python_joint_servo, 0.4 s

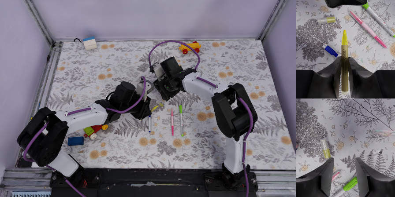R joints 32 113 78 -28 -5 -10, 371 -60 54, 36 33 -87, 69 -72 1, 38. L joints -40 89 45 4 16 -4, 273 20 81, 40 -68 -62, -73 -64 24, 10. Camera -180 -15 978, 50 4 -87, 2 -100 -3
right.servo_j([0.553, 1.967, 1.370, -0.482, -0.092, -0.174])
right.gripper.move(0.038)
left.servo_j([-0.690, 1.560, 0.778, 0.068, 0.278, -0.077])
left.gripper.move(0.010)

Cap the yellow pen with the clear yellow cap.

right.servo_j([0.631, 1.979, 1.371, -0.450, -0.122, -0.210])
left.servo_j([-0.772, 1.254, 0.528, 0.030, 0.124, -0.330])
left.gripper.move(0.000)
